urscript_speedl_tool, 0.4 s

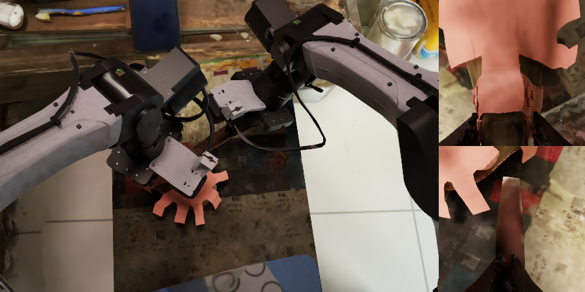R 4 805 293, -55 78 -31, -49 0 87, 9. L -119 772 229, -1 100 -1, -51 -1 -86, 39. Camera 860, -2 95 31, 100 2 0

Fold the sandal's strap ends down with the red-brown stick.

speedl(in_tool([-0.031, 0.014, -0.027, -0.07, 0.00, 0.09]), a=5) # right
rq_move(255) # right
speedl(in_tool([0.025, 0.006, 0.000, 0.00, 0.01, -0.05]), a=5) # left
rq_move(255) # left
